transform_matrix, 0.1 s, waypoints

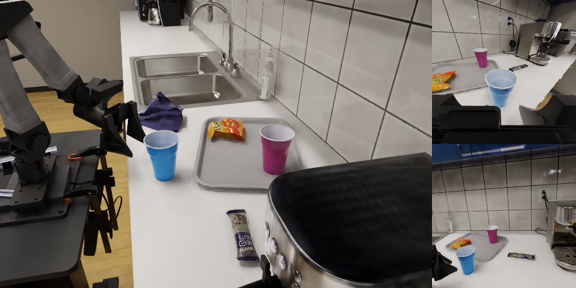R 254 34 79, 76 -61 -23, -61 -79 6, 73. Camera 269 -740 524, 22 84 -50, 97 -26 0
matrix: 0.217 -0.612 0.760 0.254 -0.093 -0.788 -0.608 0.034 0.972 0.061 -0.228 0.079; gripper: 0.073

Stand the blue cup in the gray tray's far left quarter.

matrix: 0.132 -0.639 0.758 0.272 -0.127 -0.769 -0.626 0.034 0.983 -0.014 -0.182 0.060; gripper: 0.074
